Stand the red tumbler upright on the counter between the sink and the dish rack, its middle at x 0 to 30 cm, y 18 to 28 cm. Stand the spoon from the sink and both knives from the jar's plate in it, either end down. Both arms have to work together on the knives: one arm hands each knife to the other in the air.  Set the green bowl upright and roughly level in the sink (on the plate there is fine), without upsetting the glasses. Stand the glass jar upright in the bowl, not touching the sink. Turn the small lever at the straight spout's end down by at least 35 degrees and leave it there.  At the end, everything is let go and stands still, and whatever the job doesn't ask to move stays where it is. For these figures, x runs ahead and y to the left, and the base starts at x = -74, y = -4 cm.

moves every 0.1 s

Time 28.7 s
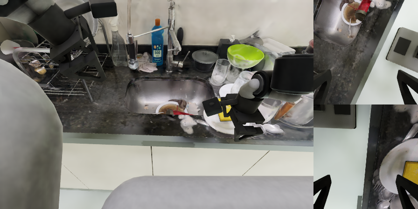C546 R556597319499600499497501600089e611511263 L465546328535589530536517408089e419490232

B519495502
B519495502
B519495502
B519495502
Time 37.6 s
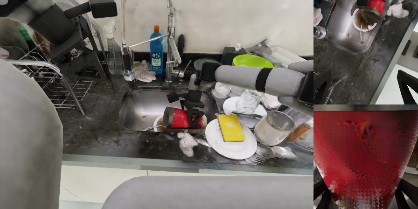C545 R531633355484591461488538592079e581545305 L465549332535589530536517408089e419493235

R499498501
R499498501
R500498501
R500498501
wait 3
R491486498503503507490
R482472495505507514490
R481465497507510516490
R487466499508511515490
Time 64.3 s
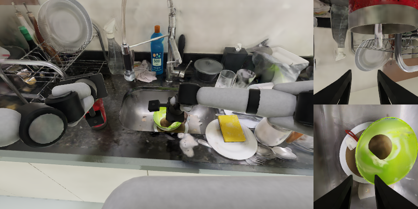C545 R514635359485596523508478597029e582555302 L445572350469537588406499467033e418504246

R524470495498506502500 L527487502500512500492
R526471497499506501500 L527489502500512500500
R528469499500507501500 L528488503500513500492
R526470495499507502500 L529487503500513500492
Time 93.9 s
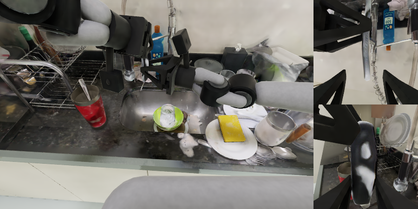C545 R489558346408500540540500592032e606539285 L490543345537557573409505542049e428490239

L502507507
L501507507
L500506505
L500505505
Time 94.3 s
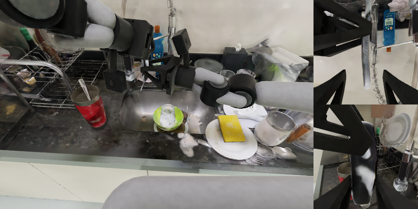C545 R489558346408500540540500592032e606539285 L491544346537557573409505542049e428490242

L501505506
L500505504500499500460
L499503502500499500460
L499502501500500500465
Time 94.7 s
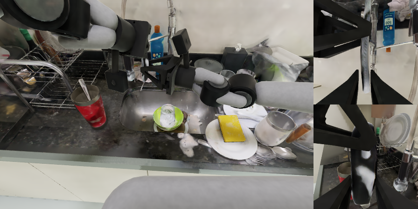C545 R489558346408500540540500592031e606539285 L491545348536557574409505541012e428490244

L499502500500500500485
L500502500499500500493
L500501500500500500493
L500503499499500500493
hold
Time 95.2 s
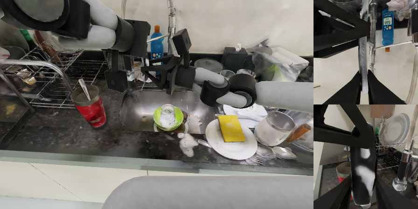C545 R489558346409500541541500591031e606539285 L491545348536557574409505541008e428490244

hold
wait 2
R500499500500500500525
R500499500500500500525
R500500500500500500522
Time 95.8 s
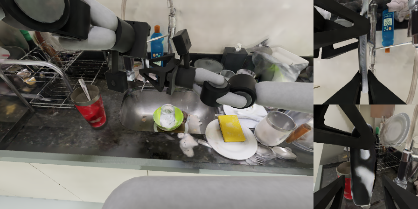C545 R489558346409500541541500591052e606539285 L491546348536557574409505541008e428490244

R500500500500500500505 L500498500
hold
L500498500
L500498500
R514500495
R527500489500500499500
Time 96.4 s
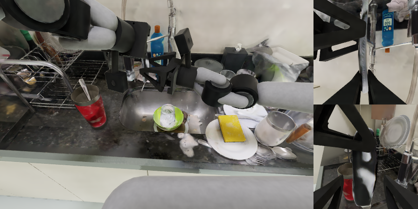C545 R491557345408498540540500592054e607537283 L491546348536557574409505541008e428490244

R531502489
R533508493497499493500
R535509495497498489500
R529507499498499491500
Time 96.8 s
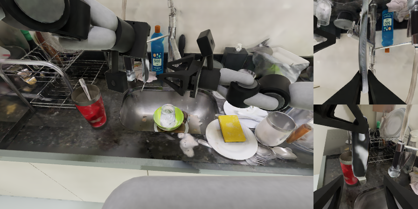C545 R505559342408507539538497592054e613528273 L491546348536557574409505541008e428490244

R527509501497498489500 L485497501500497500493
R530513502495497485500e501470481 L470496501500494499493
R525507504498499488500e499474486 L474494502501495499493
R524506505498500489500 L472494502501495500493
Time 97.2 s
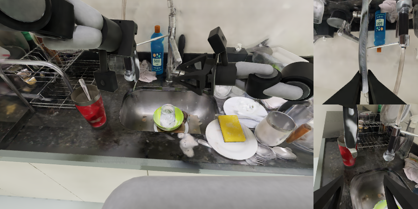C545 R514562343409523535534494594054e613519266 L483545349532557575407506536008e426491240

R523508502497498488500 L468493501500495500493
R524510503497498488500 L464493501500494499493
R527508506498499488500 L463493502501493499493
R526507504497498488500 L464495501501494500493
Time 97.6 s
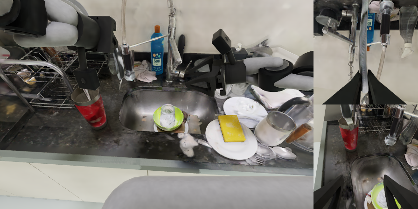C545 R522567343413539529529495595054e613515263 L470544349527557577404507528008e425493235

R526507504497498487500 L463495502501495500493
R526507504498499487500 L462495502501495500493
R525506504498498488500 L462496502500495500493
R527507504498498488500 L461497502500495499493
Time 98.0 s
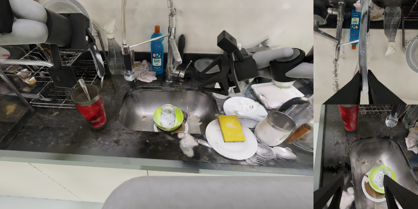C545 R531571344420555524525493597054e613511261 L456542351522557579403507522008e424495232

R528507505498498487500 L462497502500496499493
R528508504497498487500 L461499501500496500493
R527507504497499487500 L463500501500496500493
R529510505497498486500 L478503500
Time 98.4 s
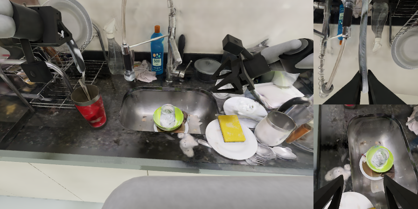C545 R542575345431570520520493598054e613510260 L442540352518555582402507517008e424496230

R533512505497497484500 L491504499
R525508505498498489500 L498503498
R520508504497498489500 L500503498
R526513505497497486500 L499503499
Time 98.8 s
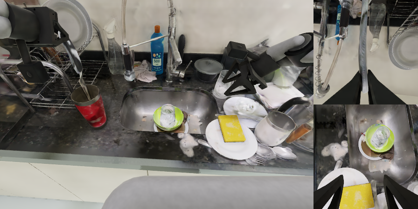C545 R552579347443581515516493598054e612509261 L441540352518555581402507517008e424497230

R522509505498498490500 L498503499
R521510505497498490494 L499502499
R526515506497497487494
R521511506498499490500
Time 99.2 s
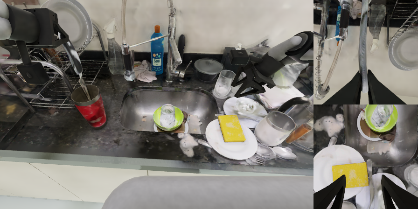C545 R564585349459591511511493599048e611510264 L441541352518556581402507517008e424497230

R520513504497499490500
R526517505496497487500
R524516505497498489500
R523517503496498489492
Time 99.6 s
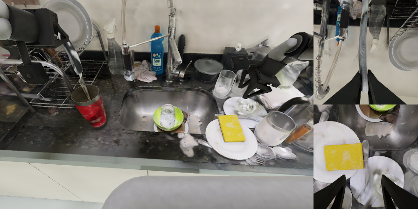C545 R572590352472596508507494600048e611511267 L441541352518556581402507517008e424497230

R527520504496498487492
R523517504496499489500
R521519503496498490500
R521522503496498489500
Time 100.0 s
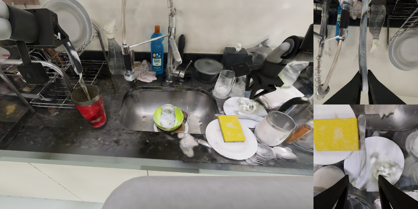C545 R582595355488599505503496600040e609513271 L441541352518556581402507517008e424497230

R520524500496499490500
R512517499497499494500
R506515499498499497500
R503516498
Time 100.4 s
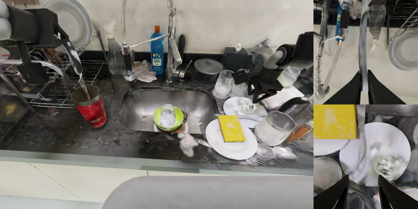C545 R588602356498600501501499600040e608516275 L441541352518556581402507517008e424497230

R501517497
R502515497
R502511499
R502510498
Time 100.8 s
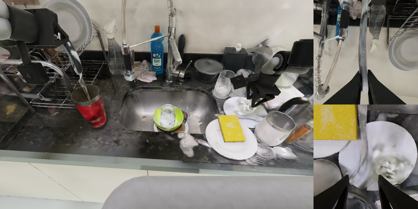C545 R589606356499600501502499600040e608518276 L441541352518556581402507517008e424497230

R501509498499500499500
R501508498
R500508499
R501508498
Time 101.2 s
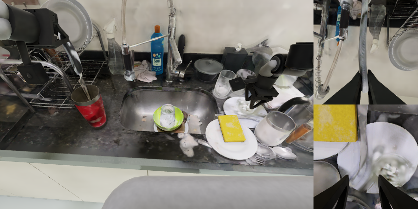C545 R589609356499600500501500600040e608519277 L441541352518556581402507517008e424497230

R502507498
R502505498
R501503498
R501503498
R500503498
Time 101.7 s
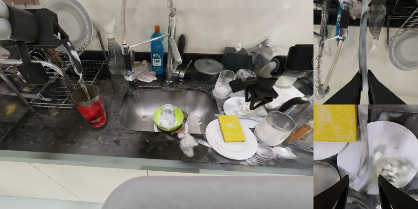C545 R589610356499600500501500600040e608519277 L441541352518556581402507517008e424497230

R500502499
hold
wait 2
R494506500500499500500 L500513500496500500493
R488512500500498500500 L499526500492499501493
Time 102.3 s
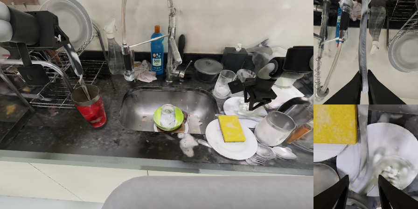C545 R588612356499600500500500600040e608520278 L440544351518558579402508516008e423497231

R488517499 L498536500493499500493
R492517499 L500536501
R498511500 L500524502
R500510500 L502523502
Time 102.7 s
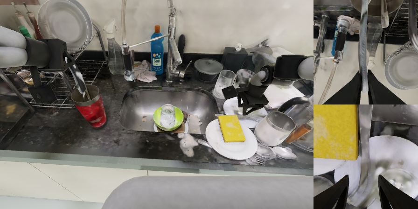C545 R585618356499600500499500600040e607523280 L439557351517563576401509514008e423497235

R500511501 L503527503
R500510500 L504527501
R499510500 L502531500
R500511501 L502530503
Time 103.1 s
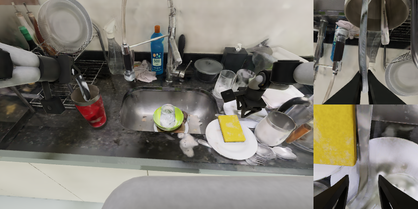C545 R585622356499600500500500600040e607526282 L439568352517562577402509515008e422498239

R499511500 L502531501e493507514
R498511500 L501530500e493508513
R499510501 L501526502
R500508501 L499524502
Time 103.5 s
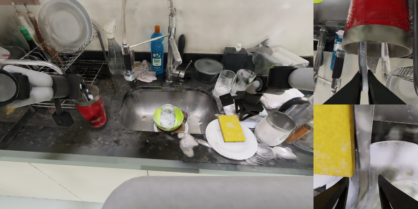C545 R586627355500600499500501600040e606528283 L440581351518562576402509515008e420501245

R500505501 L500523502
R499501502501499500460 L500513502500500501528
R499500501500499500460 L499505502500500501528
R499499501500500500475 L499497504501500501522
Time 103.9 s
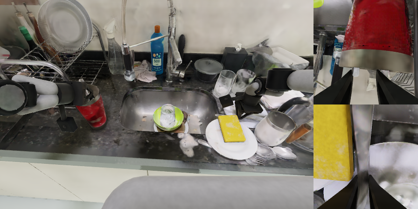C545 R586628356500600500500500600014e606529283 L440586351518563576402509516032e419502248

R499498501500500500487 L499497503
R499498501500500500488 L500497503
R498498500500500500488 L500497503
R499498501 L499498502
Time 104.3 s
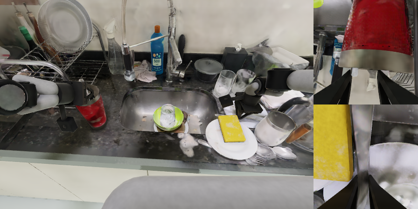C545 R586628356500600500500500600014e606529283 L440586351518563576402509516034e419502248

R499486500 L498485494
R499474501 L497472486
R500466500 L496464482
R505462502 L495464481
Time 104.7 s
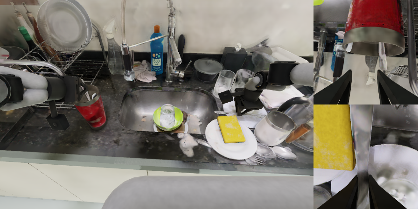C545 R583621356499600500498500600014e606526282 L438577347516563576401508515034e420501239

R505476501 L498478488
R503491500 L500490495
R502498498 L502498498
R502500497 L503499498
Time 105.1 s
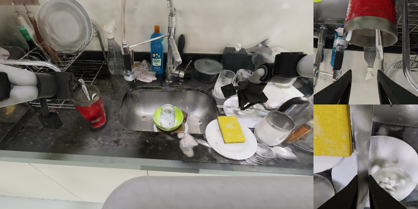C545 R584616357500600501498499600014e607522281 L437574345516562577401508514034e420501233

R502500497 L503499498
R502500497 L503498498
R501500498 L503498499
L502499499
hold
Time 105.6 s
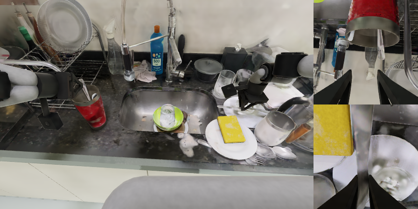C545 R585616357500600501498499600014e607522280 L438574344517562576401508515034e420501233

hold
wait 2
R494486499500500503490 L503493498
R488472499501501505490 L507487496501502500500
R486466502502501506490 L507483496
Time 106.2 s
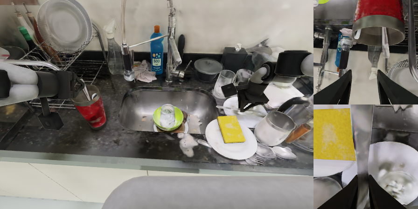C545 R581612354495600498499502600014e608520279 L440571343518563576402508517034e421501231

R485459507504501506490 L507481495502502501500
R483459506504502507490 L509478493502502501500
R478462503504503510490 L509477494502502501500
R476465502504503511490 L509477495502502501500
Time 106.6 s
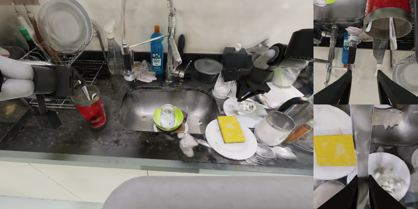C545 R572599354482598501503499600014e608515275 L444565339520563575402507521034e421502225

R486477502503502507490 L505483498
R483480502504502508490 L506485498502501500500
R475478500505503513490 L507484497502501500500
R477480501505503511490 L508484499
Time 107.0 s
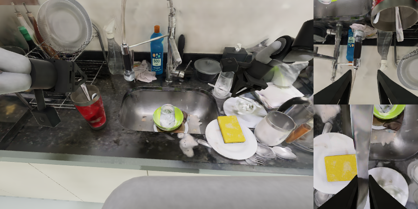C545 R565593352470595504506498600014e609513272 L447561338522562575403506523034e422503222

R479482501505503511490 L509484499502501501500
R472481499505504514490 L512484498501502501500
R478484501504502511490 L509485500
R479485500504502511490 L510486500502501500500
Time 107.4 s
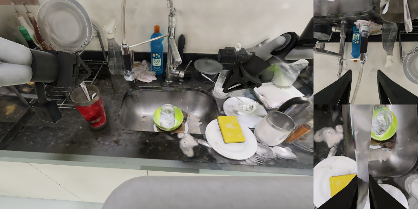C545 R554586351454588510512495599013e611512268 L452556337524561575404504527034e422503220

R472484498504504514490 L514486499501501500500
R480487499504503509490 L511487500
R480486500504502510490 L511487501502501500505
R474482500505504514490 L516488500501502500505
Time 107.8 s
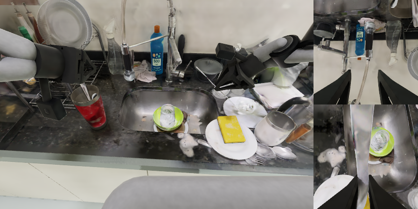C545 R545581350440579516518494598013e611512266 L457552336526560576404504529037e422503220

R480486500504503510490 L514488501
R478487499504502510490 L513489502501501501500
R472484499505504513490 L517490501501501501500
R476487498503503511490 L517489502
